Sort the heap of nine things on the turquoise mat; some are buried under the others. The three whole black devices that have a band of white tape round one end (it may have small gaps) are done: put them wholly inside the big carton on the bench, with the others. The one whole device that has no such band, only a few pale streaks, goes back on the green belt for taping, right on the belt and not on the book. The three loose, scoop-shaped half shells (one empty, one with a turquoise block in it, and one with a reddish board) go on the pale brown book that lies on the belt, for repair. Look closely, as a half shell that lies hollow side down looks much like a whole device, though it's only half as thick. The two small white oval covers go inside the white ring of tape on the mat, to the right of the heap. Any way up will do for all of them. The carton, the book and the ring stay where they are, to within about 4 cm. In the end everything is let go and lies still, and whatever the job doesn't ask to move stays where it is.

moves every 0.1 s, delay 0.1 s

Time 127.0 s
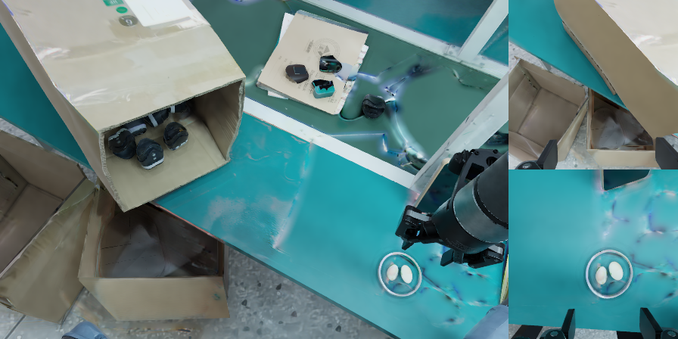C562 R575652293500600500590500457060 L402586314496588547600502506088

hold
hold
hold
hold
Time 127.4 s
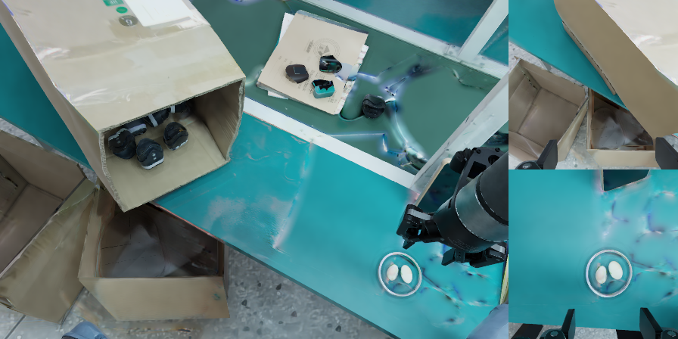C562 R575651293500600500590500457060 L402586314496588547600502506088

hold
hold
hold
hold
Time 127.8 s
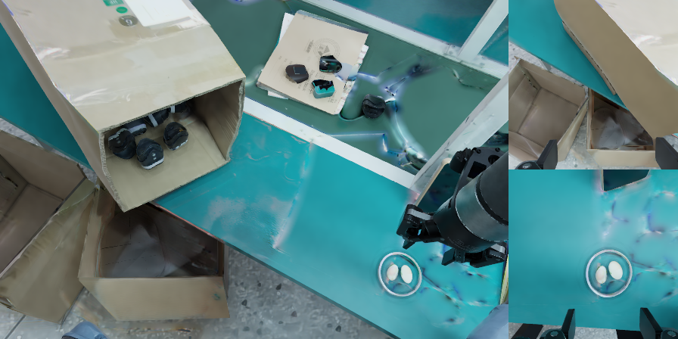C562 R575651293500600500590500457060 L402586314496588547600502506088

hold
hold
hold
hold
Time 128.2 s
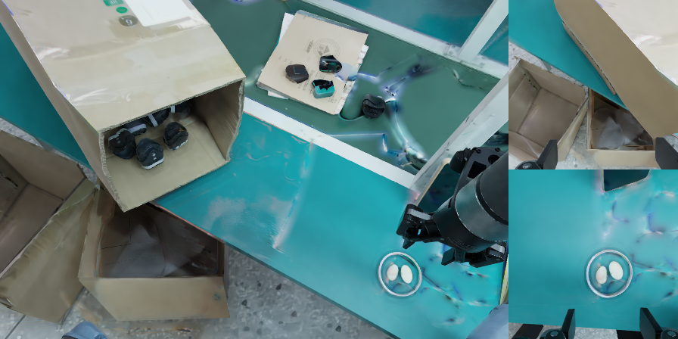C562 R575651293500600500590500457060 L402586314496588547600502506088

hold
hold
hold
hold
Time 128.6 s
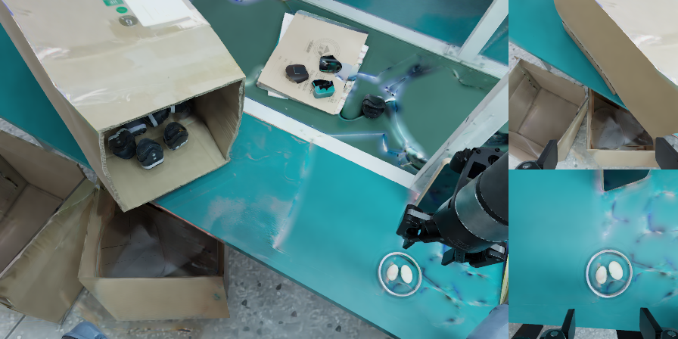C562 R575651293500600500590500457060 L402586314496588547600502506088

done
